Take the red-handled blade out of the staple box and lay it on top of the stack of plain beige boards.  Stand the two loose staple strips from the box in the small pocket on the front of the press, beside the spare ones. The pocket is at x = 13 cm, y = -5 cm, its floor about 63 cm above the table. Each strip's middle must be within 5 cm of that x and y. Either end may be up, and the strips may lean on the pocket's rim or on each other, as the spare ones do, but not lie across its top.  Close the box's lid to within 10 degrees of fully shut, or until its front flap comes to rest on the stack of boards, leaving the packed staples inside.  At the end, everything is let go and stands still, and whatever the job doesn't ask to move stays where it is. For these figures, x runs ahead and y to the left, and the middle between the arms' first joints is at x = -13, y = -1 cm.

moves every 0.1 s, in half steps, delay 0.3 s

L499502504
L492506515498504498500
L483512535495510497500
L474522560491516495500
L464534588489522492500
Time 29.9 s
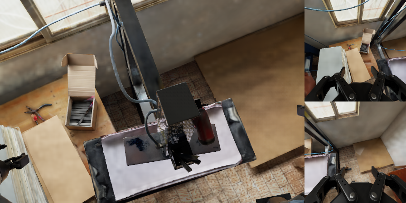C570 R646757340494588547598497518087 L384758292494588547598497518088

L460554617484528490500
L460576645480534489500
L466604671478538489500
L476634694476544487500
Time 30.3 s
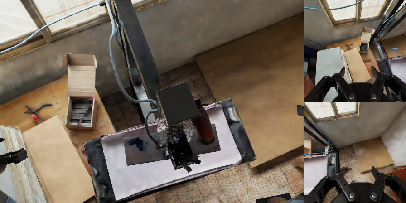C570 R646757340494588547598497518087 L381761299500590544599495512088

L492668709474546488500
L500638666478536491500
L519664671478538491500
L537690674477540491500
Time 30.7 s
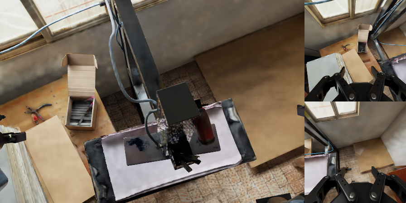C570 R646757340494588547598497518087 L376777323513594533599489494088

L534656637481532493500
L554688646479536493500
L574714645479538493500
L563676614483530494500
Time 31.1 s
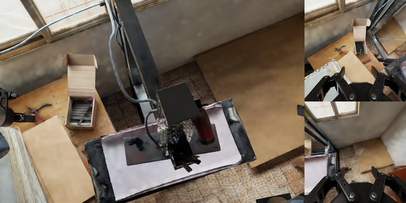C570 R646757340494588547598497518087 L379794341520595523597484481088

L581702614481532495500
L594718606481534495500
L579676582485526496500
L590690576483528496500
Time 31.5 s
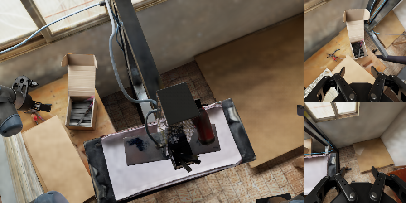C570 R646757340494588547598497518087 L387820358525596510593479468088

L594690565484528498500
L595688555484528498500
L589672544486524498500
L569634530490518499500
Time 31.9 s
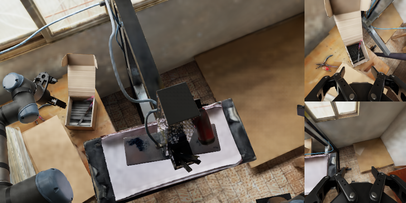C570 R646757340494588547598497518087 L398843367528596500588475459088

L547590519494512499500
L528552512496508501500
L515528506
L507512505
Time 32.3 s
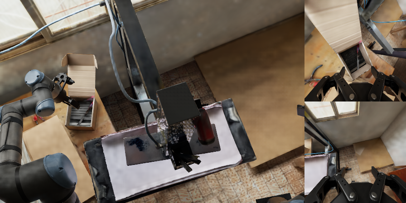C570 R646757340494588547598497518087 L407860371528596493584472454088

L503506504
hold
hold
hold
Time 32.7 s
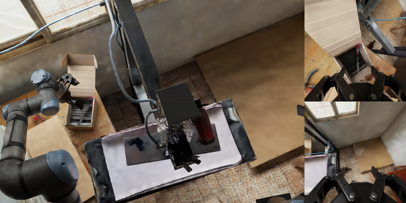C570 R646757340494588547598497518087 L408863372528596492584472453088

hold
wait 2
L503510495500498498460
L507518493500496498460
L511528490500496498460
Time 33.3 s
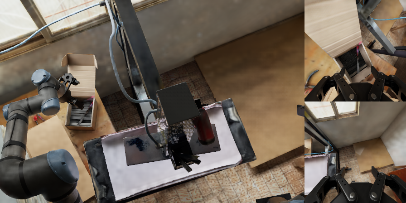C570 R646757340494588547598497518087 L408863372527596492583472452088

L515536490500494500490
L515540490500496500460
L515542490500496500460
L515542492500496500474
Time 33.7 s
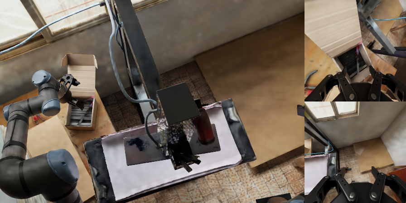C570 R646757340494588547598497518087 L409865372528596492584472453064

L515544492500498500477
L515544494500498500482
L513544494500498500494
L513544494
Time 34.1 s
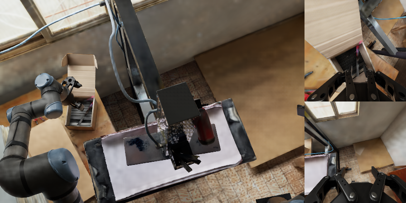C570 R646757340494588547598497518087 L410870371528596493585472455031

L514544496
L514544496
L514544496
L514544496
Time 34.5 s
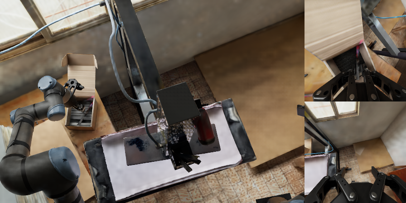C570 R646757340494588547598497518087 L412875370528596493585472455024

L514542496
L512538496
L512534496
L510528497
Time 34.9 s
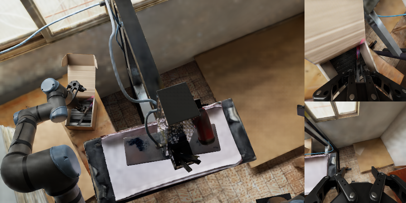C570 R646757340494588547598497518087 L414881370528596493585472455024

L508524497
L506518497
L504512497
L504508497500500500476
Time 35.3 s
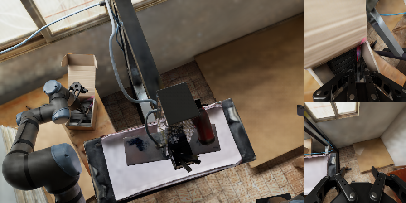C570 R646757340494588547598497518087 L415884370528596493585472455024

L502504498500500500476
L502502498500500500476
hold
L500500500500500500485
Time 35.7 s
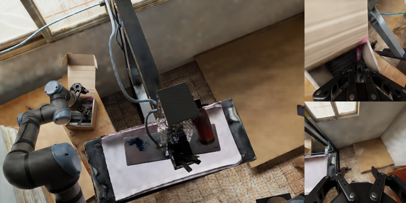C570 R646757340494588547598497518087 L415885369528596493585472455024

L500500500500500500488
L500500500500500500489
L500500500500500500489
hold
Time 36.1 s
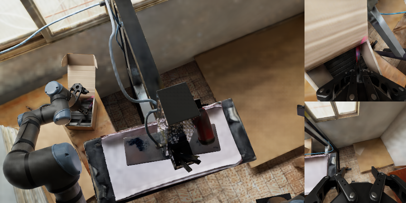C570 R646757340494588547598497518087 L415885369528596493585472455012

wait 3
L498488500
L496478501
L496468501
L494460501
L492454503
L490452503
L488450504
L488450504
L488450504
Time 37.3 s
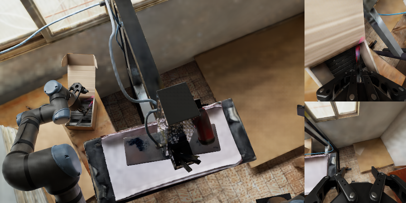C570 R646757340494588547598497518087 L415881369528596493585472455012

L490450503
L490450503
L490450503
L490450503
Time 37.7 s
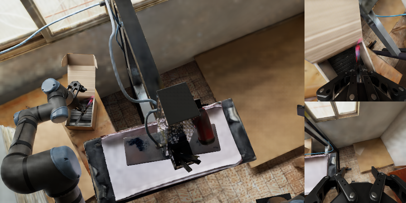C570 R646757340494588547598497518087 L414876369528596493585472455012

L488450504
L488450504
L488450504
L490460503
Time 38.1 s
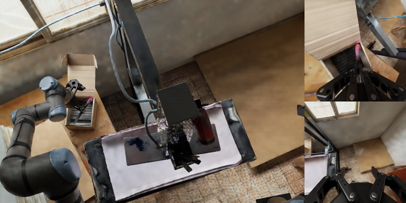C570 R646757340494588547598497518087 L414871369528596493585472455012

L492470503
L494480503
L494486503
L496490503
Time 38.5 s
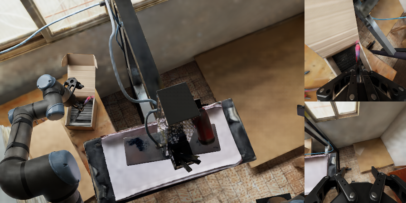C570 R646757340494588547598497518087 L413867369528596493585472455012

L496494503
hold
hold
hold
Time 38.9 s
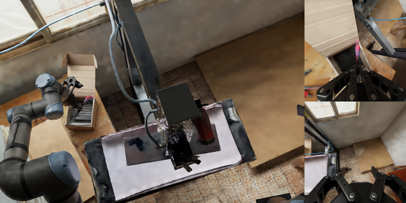C570 R646757340494588547598497518087 L412865369528596493585472455012

hold
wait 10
L486500490
L450498465502506500490
L401494428502512502490
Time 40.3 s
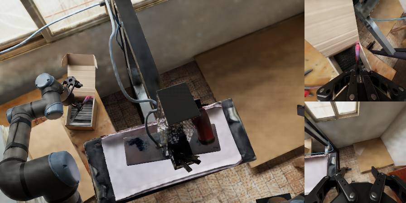C570 R646757340494588547598497518087 L412865369528596493585472455012

L348488385505520503490
L315486341505526505490
L349488364503520504490
L348490344503522504490
L361492338503522504490
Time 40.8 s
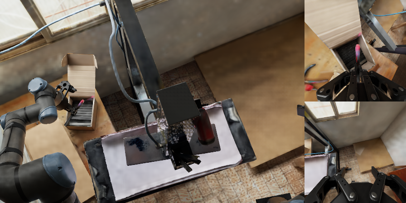C570 R646757340494588547598497518087 L396865357526596492582473449012

L373492337502522502490
L399494361502520502490
L431494401500514502490
L459496441500508502490
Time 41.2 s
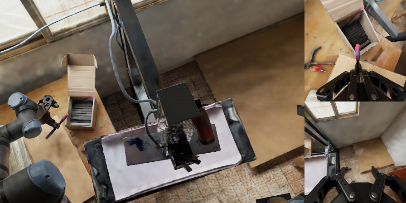C570 R646757340494588547598497518087 L379864338525596490577475442012

L477496469
L488496486
L493496495
L496496499
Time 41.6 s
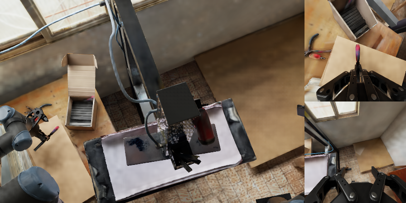C570 R646757340494588547598497518087 L373864329524597489575475438012

L498496500
hold
hold
hold
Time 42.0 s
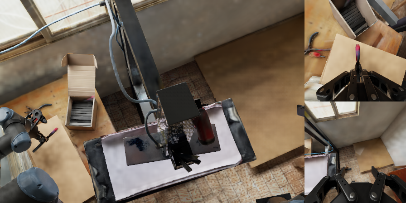C570 R646757340494588547598497518087 L373863328523597489574475438012

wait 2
L500510500
L500520500
L500528500
L500536498
L500538498
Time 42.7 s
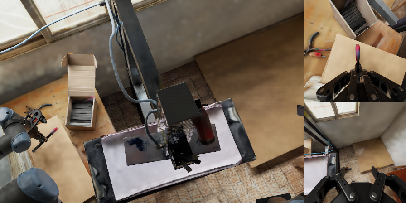C570 R646757340494588547598497518087 L372863328523597490575476438012

L500538498
L500536498
L500532498
L500524498
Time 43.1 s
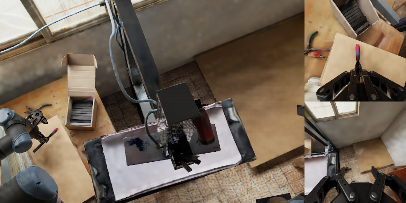C570 R646757340494588547598497518087 L372867328523597490575476438012

L500516498
L500510498500500498515
L502508498500500498515
L502506498500500498515
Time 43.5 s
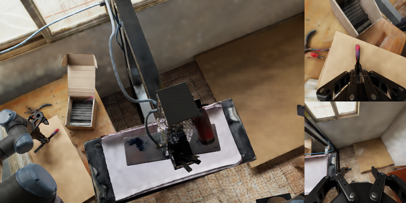C570 R646757340494588547598497518087 L372870328523597490575476438012

L502504498500500500515
L500500500500500500512
hold
hold
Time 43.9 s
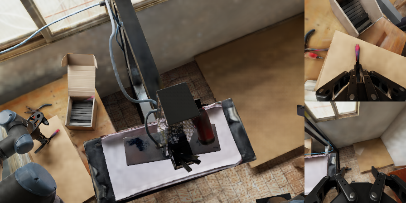C570 R646757340494588547598497518087 L372871328524597490574475438027

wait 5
L500488500
L500478500
L500468500
L500462500
L500458500
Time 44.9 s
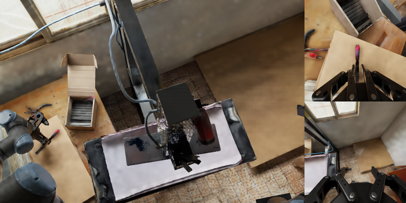C570 R646757340494588547598497518087 L372870328524597490574475438027

L500458500
L500468500
L502478500
L502488500
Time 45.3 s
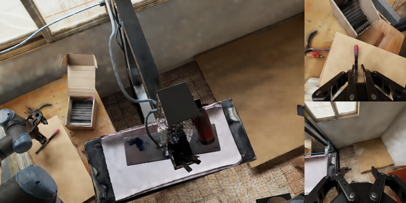C570 R646757340494588547598497518087 L372865328523597490574475438027

L502494500
hold
hold
hold
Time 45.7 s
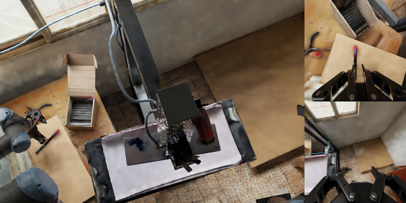C570 R646757340494588547598497518087 L372863328523597490575475438027

hold
L507502505502506500500
L525504521506522501500
L551506543514544502500
L582508567521568503500
L613510585527590502500
L639512595531604504500
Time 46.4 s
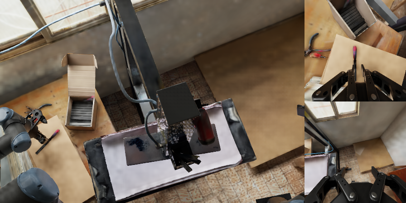C570 R646757340494588547598497518087 L374863329523597490571477434027

L653512595533612503500
L656512588533610503500
L644510574529598504500
L613508556523576503500
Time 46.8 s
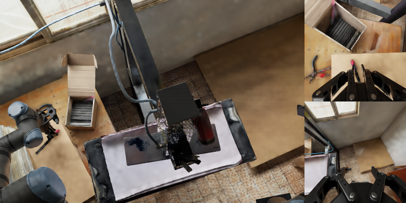C570 R646757340494588547598497518087 L388864340518598494542486410027

L576506535514550502500
L546504522508530501500
L524504511504516499500
L511504506502508500500
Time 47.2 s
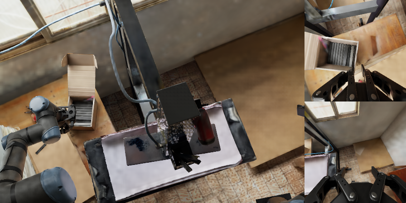C570 R646757340494588547598497518087 L405865348515599499503498400027

L505504503
hold
hold
hold
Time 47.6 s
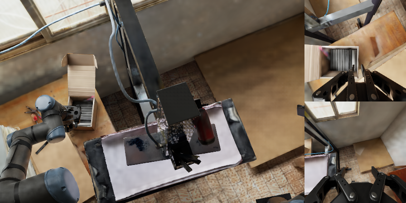C570 R646757340494588547598497518087 L407865349515599499498499400027

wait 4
L502508498
L501518496499500496500
L503528495
L505538493
L507542493
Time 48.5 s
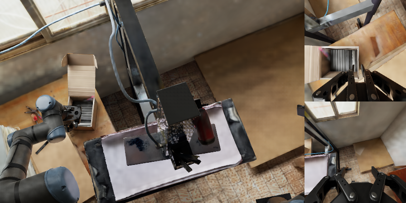C570 R646757340494588547598497518087 L407866350515599499498500400027

L507544495
L509544495
L509544495
L511544494
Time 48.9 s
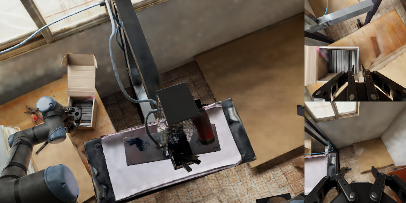C570 R646757340494588547598497518087 L408870349517599499498500400027

L511544494
L511544494500500498488
L509542495500500498488
L509542493500500498488
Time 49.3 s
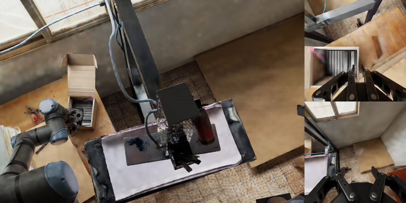C570 R646757340494588547598497518087 L408875349517599499498500400027

L509542493
L509538493500500500495
L507536495
L506526501
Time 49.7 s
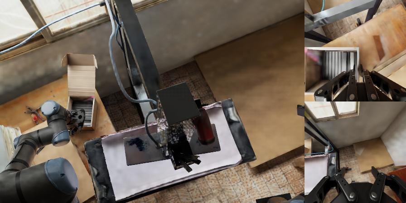C570 R646757340494588547598497518087 L409881348518598499498500400015

L505518505
L503512510500500500511
L504506514500500500511
L503504518500498500520
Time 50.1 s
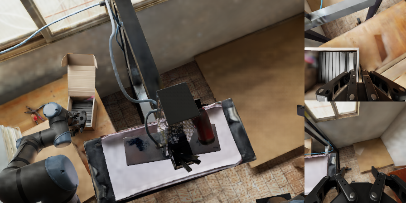C570 R646757340494588547598497518087 L410884348518598499498500400015

L503504518500498500520
L503504518498498500522
L505504518498498500518
L505504518498498500521
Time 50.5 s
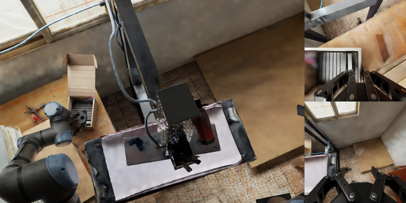C570 R646757340494588547598497518087 L410885350517598500498500400028

L505506518500498500517
L505506518500498500521
L505508518500498500517
L502496514500498500518
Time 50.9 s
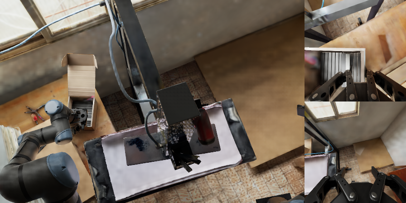C570 R646757340494588547598497518087 L411885352517598499499499400043

L499484510500500500515
L497472505500500500510
L494464503500500500506
L492456503
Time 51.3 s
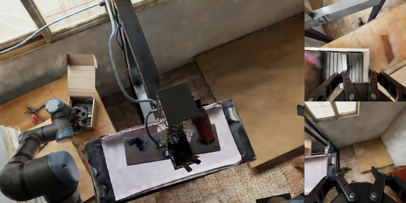C570 R646757340494588547598497518087 L411885354517598499500499400062

L492454501
L492454501
L492454501
L492454501
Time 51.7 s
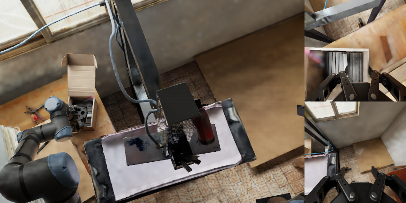C570 R646757340494588547598497518087 L410881354517598499500499400066

L490454501
L490454499
L490452499
L492464499
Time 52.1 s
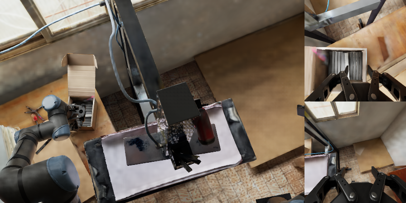C570 R646757340494588547598497518087 L410876355517598499500499400066

L494474501
L496484501
L498490500
L498494500
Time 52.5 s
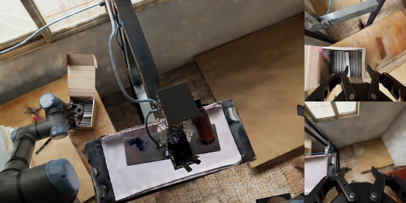C570 R646757340494588547598497518087 L409872355517598499500499400066

L498494500
L498496500
hold
hold
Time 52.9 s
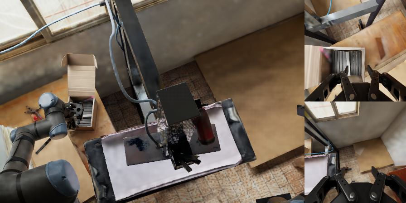C570 R646757340494588547598497518087 L409871355517598500500499400066

hold
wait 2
L495500511500498498475
L491500520499496496475
L486498528499496494475
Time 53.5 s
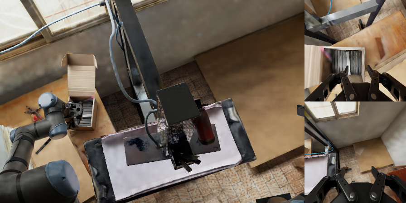C570 R646757340494588547598497518087 L408870355517598500500500400066

L483500533499494494490
L481500537499494492484
L479500537499494492500
L479502537499494492500
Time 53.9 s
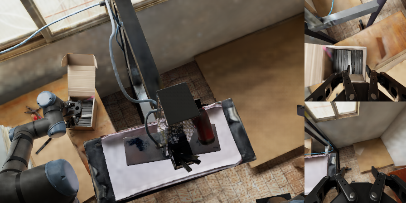C570 R646757340494588547598497518087 L407870357519598500501500400043

L481504537499494494500
L483508533499494494500
L486512530499494494500
L492518525499496496500
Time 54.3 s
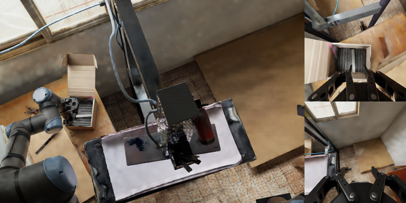C570 R646757340494588547598497518087 L404870362522598500504499400041

L495524521499496496500
L500530514
L503536510
L507542507
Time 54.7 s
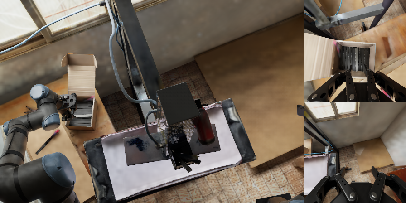C570 R646757340494588547598497518087 L403871365523597501506499400041

L511544505
L512548502
L514548502
L514550500
